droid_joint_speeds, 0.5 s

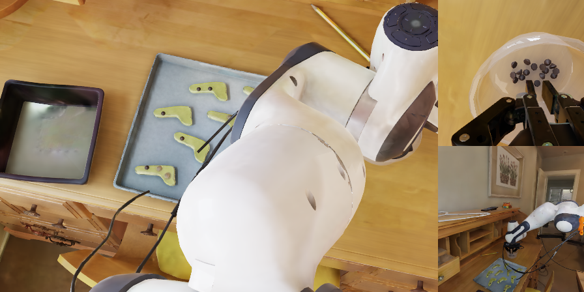R joints 6 57 -32 -84 24 141 48, 694 -274 16, 5 -21 -98, 97 24 0, 12. Camera 323 -14 843, 36 3 -93, 8 -100 0

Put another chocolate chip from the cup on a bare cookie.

[-0.01, 0.00, 0.00, 0.01, 0.00, 0.00, 0.00, 1.00]
